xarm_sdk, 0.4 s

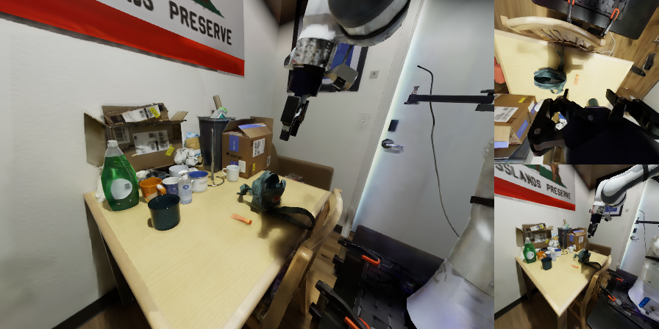R 398 -5 351, 16 3 -99, -23 97 -1, 84. Camera 190 409 422, 61 -72 -33, -75 -66 5
arm.set_servo_cartesian([397.5, -4.7, 351.3, -179.6, 9.4, -166.7])
arm.set_gripper_position(850)

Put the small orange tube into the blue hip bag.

arm.set_servo_cartesian([438.9, 0.5, 294.5, -178.4, 7.3, -168.1])
arm.set_gripper_position(841)
